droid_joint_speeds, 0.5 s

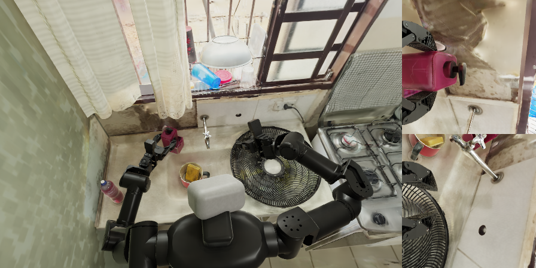R joints -75 -70 68 -120 -111 45 -35, 519 -196 192, 64 28 -71, 41 -91 0, 41. L joints -11 33 -9 -108 33 29 -9, 618 192 140, 87 -44 -22, -45 -89 0, 69. Camera -116 37 1213, 56 -2 -83, -7 -100 -2

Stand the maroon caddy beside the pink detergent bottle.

[0.00, 0.00, 0.00, 0.00, 0.00, 0.00, 0.00, 0.54, 0.00, 0.00, 0.00, 0.01, 0.00, -0.01, 0.00, 0.56]
